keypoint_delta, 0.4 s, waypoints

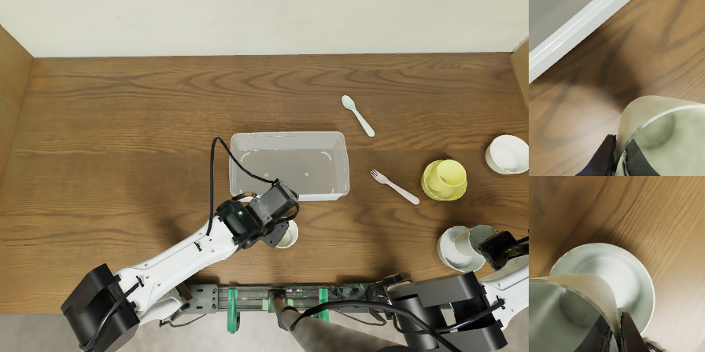R 535 789 72, 27 93 24, 53 7 -84, 7. L 18 806 146, 28 94 19, 78 -10 -62, 7. Camera 922, 0 95 32, 100 0 0

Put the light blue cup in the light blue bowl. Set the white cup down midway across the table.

R502548498503503489494502498 L500538498491502506501500498
